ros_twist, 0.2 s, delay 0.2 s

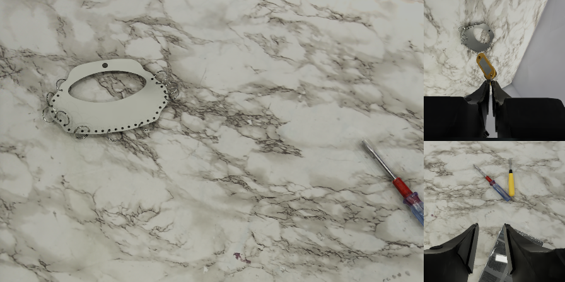R 290 -219 223, 83 19 -53, 21 -98 -2, 36. L 336 439 266, 51 -16 -85, 86 4 51, 2. Camera 134 -4 755, 36 14 -92, 37 -93 0

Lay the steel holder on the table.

right_twist: {linear: {x: -0.003, y: 0.001, z: 0.002}, angular: {x: 0.00, y: -0.01, z: -0.01}}
right_gripper: {position: 0.038}
left_twist: {linear: {x: 0.000, y: 0.000, z: 0.000}, angular: {x: 0.00, y: 0.00, z: 0.00}}
left_gripper: {position: 0.000}
